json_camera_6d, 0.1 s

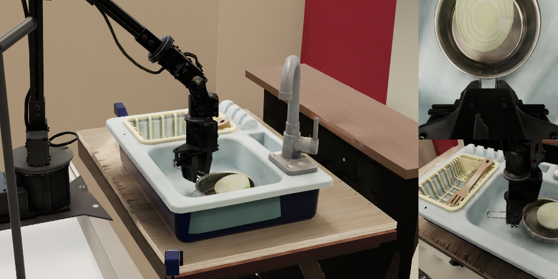R -22 54 1209, 0 93 37, -68 27 -68, 20. Camera 560, 1 -93 -37
{"arm": {"position": [-0.022, 0.054, 1.209], "rotation": [0.731, 0.253, -0.634, -0.682, 0.266, -0.681], "gripper": 0.020}}

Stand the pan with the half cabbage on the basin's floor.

{"arm": {"position": [-0.023, 0.054, 1.210], "rotation": [0.729, 0.258, -0.634, -0.684, 0.271, -0.677], "gripper": 0.036}}
